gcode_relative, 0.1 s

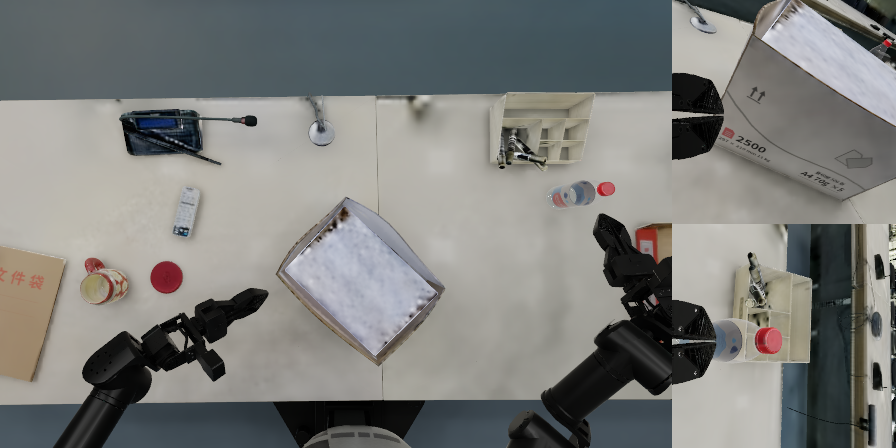R 515 -571 194, 82 7 -56, 8 -100 -1, 0. L 331 217 148, 35 -75 -56, -79 9 -61, 0. Camera 474 30 1172, 3 1 -100, 0 -100 -1

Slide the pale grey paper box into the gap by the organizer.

G4 P0
